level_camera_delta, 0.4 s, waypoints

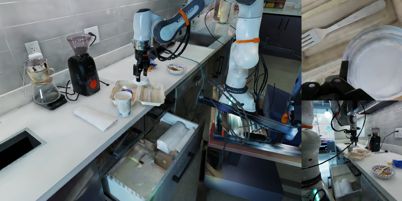R -50 485 949, -4 100 -1, -43 -3 -90, 74. Camera 630, 0 56 83, 100 0 0

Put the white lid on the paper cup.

R432463390502503496460
